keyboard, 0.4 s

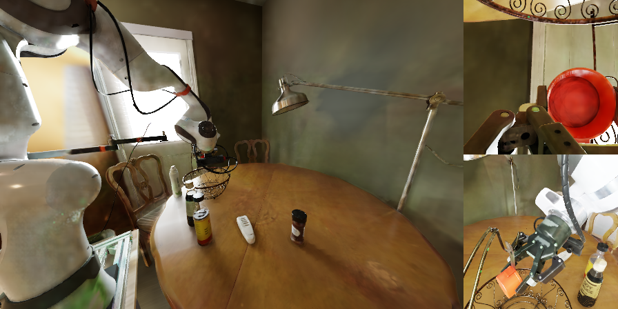R -179 213 775, -24 52 82, -95 2 -30, 54. Camera 466, -2 27 96, 100 6 0

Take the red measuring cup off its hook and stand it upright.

> d13 r5 s14 k6 q7 l5 x40
